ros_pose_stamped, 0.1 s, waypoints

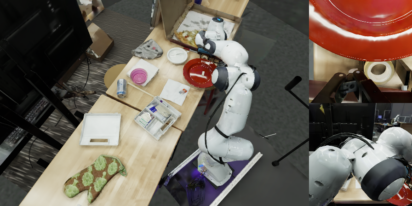R 538 -486 12, -1 3 -100, 87 49 0, 54. Camera 19 429 1169, 36 -30 -89, -64 -77 0
pose: {position: {x: 0.5377, y: -0.4858, z: 0.0118}, orientation: {x: -0.503, y: -0.864, z: -0.011, w: 0.014}}
gripper: {position: 0.0545}

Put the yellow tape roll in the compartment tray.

pose: {position: {x: 0.5398, y: -0.4917, z: 0.0109}, orientation: {x: -0.508, y: -0.861, z: -0.002, w: 0.002}}
gripper: {position: 0.0171}
